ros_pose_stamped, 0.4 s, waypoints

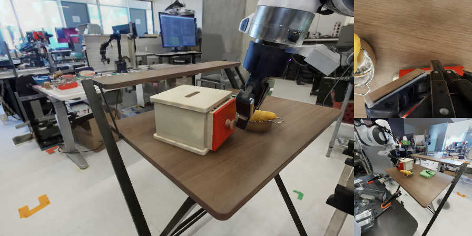R 538 192 62, 21 3 -98, -17 99 0, 0. Camera 354 550 235, 69 -62 -38, -68 -73 -3
pose: {position: {x: 0.5380, y: 0.1925, z: 0.0618}, orientation: {x: -0.083, y: 0.991, z: 0.008, w: 0.108}}
gripper: {position: 0.0000}

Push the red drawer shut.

pose: {position: {x: 0.5597, y: 0.2010, z: 0.0573}, orientation: {x: -0.086, y: 0.991, z: 0.012, w: 0.103}}
